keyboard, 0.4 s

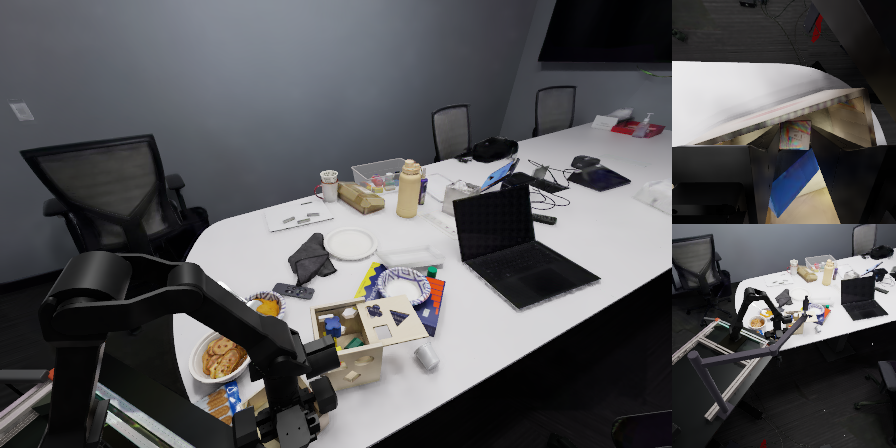R -113 632 232, 1 99 -17, -91 -6 -40, 27. Camera 667, -2 54 84, 100 4 0

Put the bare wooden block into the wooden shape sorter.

> d1 r58 s1 q1 x4
